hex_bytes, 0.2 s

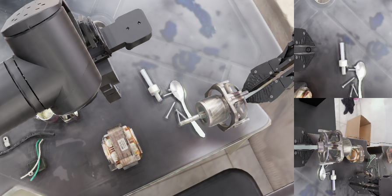R 190 713 194, -63 68 -38, -43 9 90, 8. L -72 781 227, 10 99 4, 42 -1 -91, 13. Camera 821, 0 97 25, 100 0 0

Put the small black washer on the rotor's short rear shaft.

800800800800800800FFF80682B7348149277FFFFF
